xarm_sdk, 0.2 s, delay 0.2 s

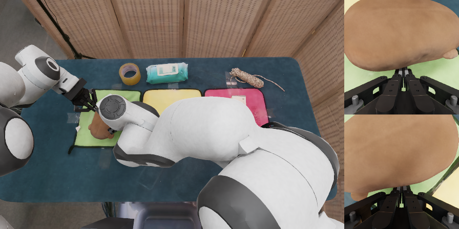R 471 206 56, 17 18 -97, 73 -69 0, 1. L 535 341 49, -27 -51 -81, -91 42 4, 1. Camera 221 -30 829, 37 4 -93, 7 -100 -1
right.set_servo_cartesian([471.2, 205.7, 56.2, -180.0, -14.6, 46.6])
right.set_gripper_position(12)
left.set_servo_cartesian([535.1, 341.0, 49.4, 177.3, -35.4, -113.4])
left.set_gripper_position(14)

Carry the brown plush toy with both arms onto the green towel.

right.set_servo_cartesian([463.5, 205.5, 56.7, -180.8, -14.7, 47.5])
right.set_gripper_position(1)
left.set_servo_cartesian([546.0, 338.5, 51.3, 179.7, -36.0, -114.3])
left.set_gripper_position(4)
